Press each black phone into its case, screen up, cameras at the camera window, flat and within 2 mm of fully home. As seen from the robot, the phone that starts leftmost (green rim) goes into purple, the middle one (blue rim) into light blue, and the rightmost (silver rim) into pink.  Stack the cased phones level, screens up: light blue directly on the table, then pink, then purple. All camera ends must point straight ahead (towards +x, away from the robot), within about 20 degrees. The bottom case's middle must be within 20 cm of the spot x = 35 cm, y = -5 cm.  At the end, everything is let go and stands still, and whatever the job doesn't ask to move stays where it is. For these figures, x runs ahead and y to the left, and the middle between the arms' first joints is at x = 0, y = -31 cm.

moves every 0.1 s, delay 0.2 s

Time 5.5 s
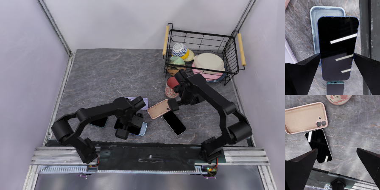C561 R551713350500600501595499532086 L474728329499600498471498404068

hold
L508503503498500504500
L515506507496501509500
L516505508496501509490
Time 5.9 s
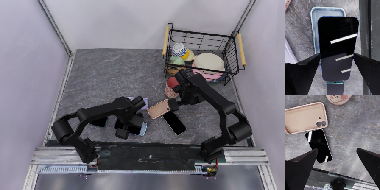C561 R551713350500600501595499532086 L476728330496600496471495404068

L513504506497501508490
L507505503498500504504
L503506502
L500506501
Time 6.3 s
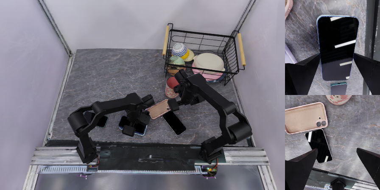C561 R551713350500600501595499532086 L480730331486599493471489405068

L502505502
L503503502503500499490
L503503501505500498490
L502504500506500495504
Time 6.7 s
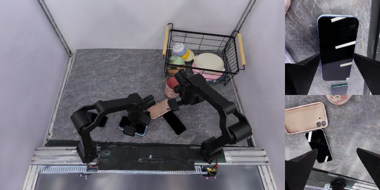C561 R551713350500600501595499532086 L481732332487599494471491405068

L501505500505500494500
L500504499502500493500
L501503500499501493500
L501501500498500496490
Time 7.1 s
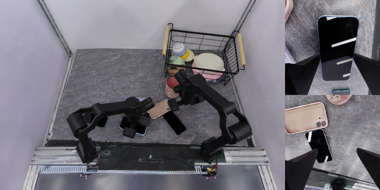C561 R551713350500600501595499532086 L481734332494600500471499404068

hold
L501500500500500500504
hold
hold
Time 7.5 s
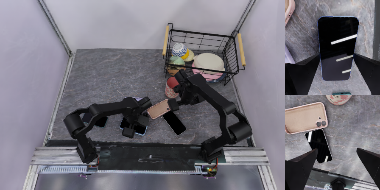C561 R551713350500600501595499532086 L481734332498600499470498404067

L500500500500500500514
L501499500500500499512
L500494500500500500508
L499488500
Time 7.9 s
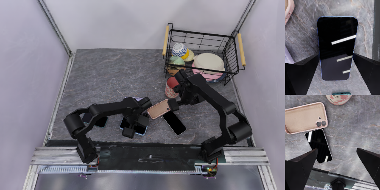C561 R551713350500600501595499532086 L481734332498600499470498405082

L499490500
L500496499
hold
hold
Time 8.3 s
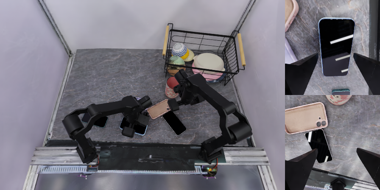C561 R551713350500600501595499532086 L481731332498600498470498405078

hold
hold
L500500500500500499472
L499501499500500499472
L499503498500500500485
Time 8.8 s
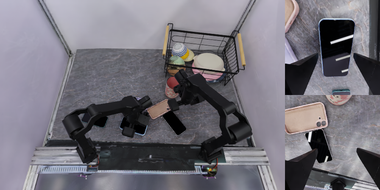C561 R551713350500600501595499532086 L481731332498600499470498405054

L499505499500500500507
L500507499
L500508500
L500508500
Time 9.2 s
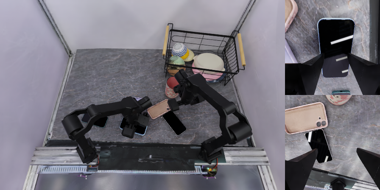C561 R551713350500600501595499532086 L481733331499600499470499405050

L500508500
L499507499
L499503500
L499497500
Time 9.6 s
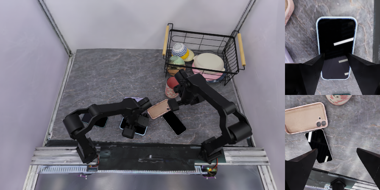C561 R551713350500600501595499532086 L481735331499600499470499405050

L499490499
L500492500
L500496500
hold
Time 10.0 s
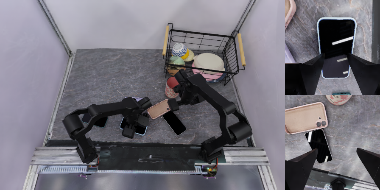C561 R551713350500600501595499532086 L481732331498600499470498405050

hold
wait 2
L500501500500500500537
L500501500500500500537
L500502500500500500522
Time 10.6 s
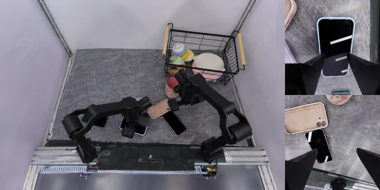C561 R551713350500600501595499532086 L481732331499600499470499405075

L500502501
L500505501
L500508501
L500510500
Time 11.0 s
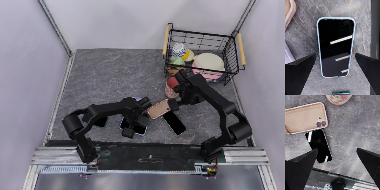C561 R551713350500600501595499532086 L481733331499600499470499405085

L500509499
L500505500
L500502500
hold
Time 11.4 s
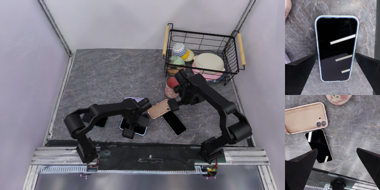C561 R551713350500600501595499532086 L481736331499600499470499405085

hold
L500500501500500500481
L499501500500500500481
L500500500500500500492
L500500500500500500494
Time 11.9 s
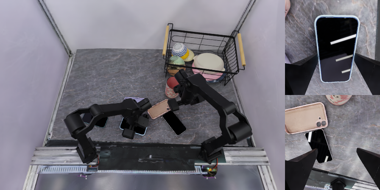C561 R551713350500600501595499532086 L481736331499600499470499405073

L500500500500500500494
L500500500500500500494
L500500500500500500504
hold
L500489500
L499478500
L493467510501506499500
L485463519501512500500
